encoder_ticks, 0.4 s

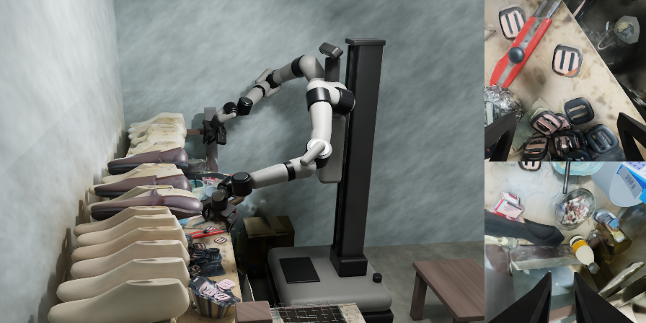R joints -53 53 -67 -123 -55 46 -78, 489 -169 234, 44 -27 -85, 86 38 32, 19. L joints -19 48 -6 -74 -30 -51 -78, 461 349 93, 5 -30 -95, -79 57 -22, 89. Camera 512 1806 859, -9 -94 -34, -100 9 0
1446,2649,1284,653,1428,2571,1155,19,1833,2591,1977,1207,1704,1463,1166,89

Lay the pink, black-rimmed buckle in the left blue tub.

1446,2649,1284,653,1428,2571,1155,20,1740,2538,1826,1282,1624,1488,1183,89
